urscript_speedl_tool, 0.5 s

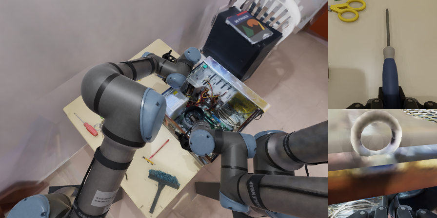R 199 765 256, 23 84 49, -68 -22 70, 10. L 32 868 575, -37 91 20, 48 0 88, 22. Camera 886, 3 92 39, 100 -3 0

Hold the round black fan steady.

speedl(in_tool([0.000, 0.003, 0.000, -0.02, 0.00, 0.01]), a=5) # right
rq_move(155) # right
speedl(in_tool([-0.002, -0.001, 0.001, 0.00, 0.00, 0.00]), a=5) # left
rq_move(143) # left
